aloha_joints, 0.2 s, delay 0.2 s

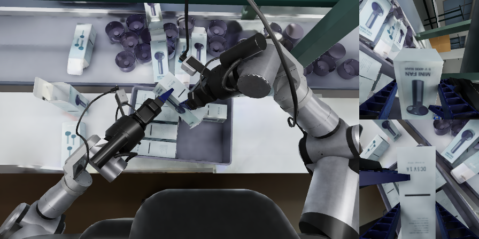R joints -64 -47 36 -101 -86 81 -83, 403 -29 253, 10 56 -82, 78 -55 -28, 61. L joints -8 38 -27 -132 16 37 -2, 417 33 243, 78 -56 -29, 6 -38 92, 68. Camera 167 11 884, 25 -3 -97, 0 -100 3
[-0.145, 0.660, -0.473, -2.310, 0.274, 0.650, -0.042, 0.66, -1.116, -0.827, 0.622, -1.769, -1.493, 1.414, -1.444, 0.59]

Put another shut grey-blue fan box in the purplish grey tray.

[-0.146, 0.660, -0.474, -2.310, 0.274, 0.649, -0.042, 0.82, -1.112, -0.829, 0.622, -1.769, -1.493, 1.412, -1.448, 0.56]
